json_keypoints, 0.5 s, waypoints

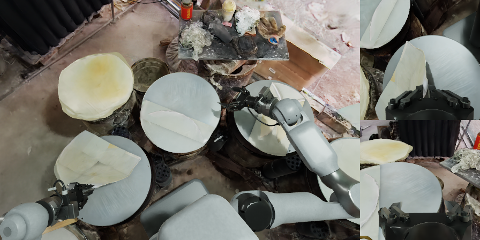R 419 -448 922, 76 31 -58, 37 -93 -1, 88. L 347 212 992, 18 -37 -91, -87 38 -33, 9. Camera 127 -31 1899, 29 -18 -94, -52 -85 0
{"right": {"points": [328.0, -484.9, 991.0, 399.0, -397.8, 922.5, 438.6, -498.1, 921.0]}, "left": {"points": [324.8, 256.1, 1101.2, 333.9, 217.3, 987.0, 359.4, 206.2, 996.6]}}

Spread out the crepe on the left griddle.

{"left": {"points": [387.6, 238.9, 1177.0, 422.3, 189.7, 1072.7, 438.0, 182.9, 1083.1]}}
